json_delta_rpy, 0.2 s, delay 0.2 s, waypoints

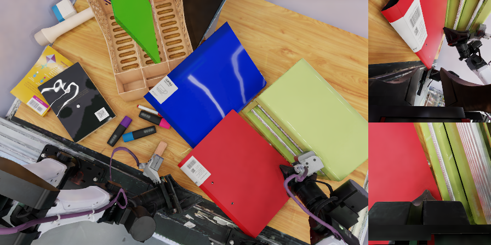R 257 -277 35, 55 57 -61, 74 -67 5, 0. L 77 -66 63, 66 -65 -39, 28 -27 92, 47. Camera 155 1 749, 15 6 -99, 40 -92 0

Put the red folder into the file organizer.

{"right": {"position": {"x": -11.8, "y": -3.6, "z": -15.2}, "rotation": {"roll": -0.9, "pitch": 4.7, "yaw": -2.1}}, "left": {"position": {"x": 10.2, "y": -16.1, "z": -26.8}, "rotation": {"roll": -0.5, "pitch": -0.3, "yaw": 0.2}, "grip": 0.53}}
